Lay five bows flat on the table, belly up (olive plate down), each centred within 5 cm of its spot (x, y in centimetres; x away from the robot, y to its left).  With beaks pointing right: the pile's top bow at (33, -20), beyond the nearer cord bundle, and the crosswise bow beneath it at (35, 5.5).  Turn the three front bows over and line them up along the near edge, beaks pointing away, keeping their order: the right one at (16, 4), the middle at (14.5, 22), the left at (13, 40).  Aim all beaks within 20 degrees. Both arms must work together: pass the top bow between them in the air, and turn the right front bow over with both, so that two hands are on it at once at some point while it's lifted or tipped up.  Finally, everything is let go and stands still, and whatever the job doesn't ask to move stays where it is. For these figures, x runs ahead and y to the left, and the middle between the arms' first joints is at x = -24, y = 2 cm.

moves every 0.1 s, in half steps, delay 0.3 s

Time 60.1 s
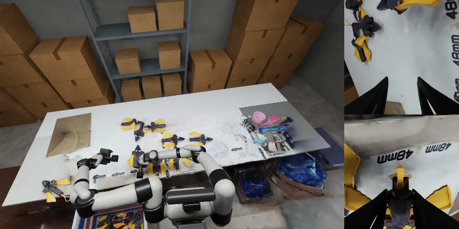C551 R426780352469594515405471485034e527706339 L382754364519585550488552415043e408672276

R466538480519494479490e436538449
R475526478510496488490
R483508487
R494500498
hold
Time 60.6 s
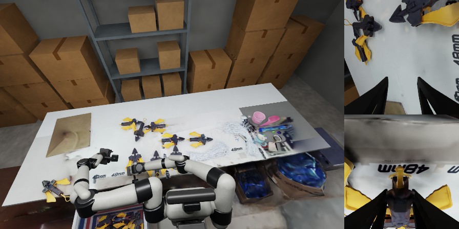C551 R419794348491594533403499477034e509710329 L382754364518585550488552416043e408672276

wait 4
R502510501
R501516498498500499490
R502530494493500502490
R500538487491498503490
R495536488494498505490e505540491
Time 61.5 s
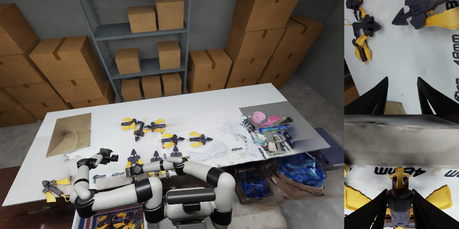C551 R419795349492594534403500477034e507712327 L382754364518585550488552416043e408672276

R495532490e503538490
R498524491
R502518494
R499506498498500501514
R498504499498500501510
